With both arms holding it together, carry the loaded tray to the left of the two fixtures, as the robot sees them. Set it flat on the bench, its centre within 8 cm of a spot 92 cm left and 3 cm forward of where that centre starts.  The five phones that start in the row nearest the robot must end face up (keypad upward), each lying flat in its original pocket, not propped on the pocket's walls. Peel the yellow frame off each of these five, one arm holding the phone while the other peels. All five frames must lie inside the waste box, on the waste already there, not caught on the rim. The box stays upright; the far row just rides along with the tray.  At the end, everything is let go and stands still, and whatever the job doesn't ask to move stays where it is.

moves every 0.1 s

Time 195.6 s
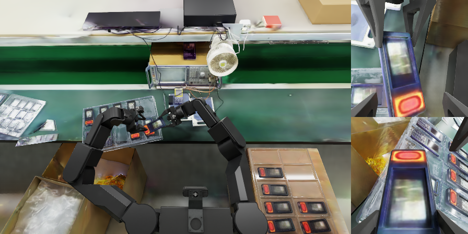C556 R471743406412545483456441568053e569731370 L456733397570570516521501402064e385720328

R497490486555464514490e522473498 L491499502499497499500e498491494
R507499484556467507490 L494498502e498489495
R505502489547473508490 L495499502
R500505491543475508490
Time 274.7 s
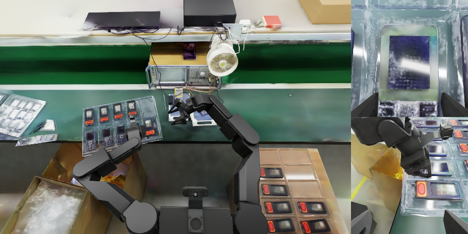C556 R486733406414547478475500597070e580720368 L436771409487584553597500523062e390730336

L523464514506501502500
L528480518508501502500
L529502512502502502500
L517503509
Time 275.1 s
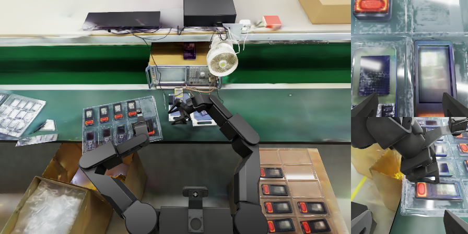C556 R486733406414547478475500597070e580720368 L447764414487580559598500522063e397726344

L509504508502500501500
L507506507
L507508504
L507508503501499501500
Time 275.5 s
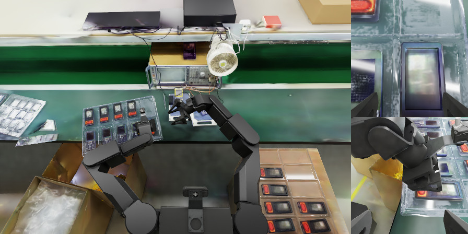C556 R486733406414547478475500597070e580720368 L450766416487578561598500522063e400728347

L505506504
L506507503
L504509502
L504507503501500501500
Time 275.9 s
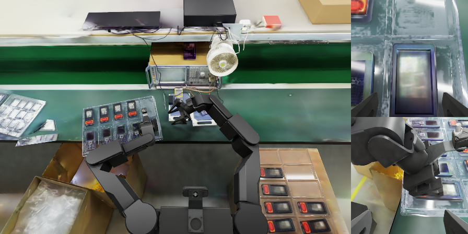C556 R486733406414547478475500597070e580720368 L452767418487577562598499522063e402729349

L503507502
L502505501
L500502501
Le500506500
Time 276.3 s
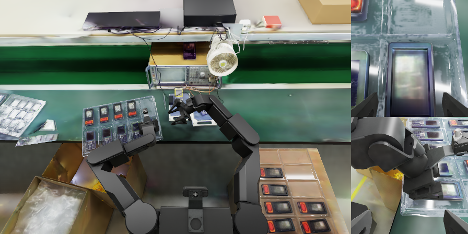C556 R486733406414547478475500597070e580720368 L453768418486577563598500522063e403730349

Le500506500
L501504499
hold
L500498501
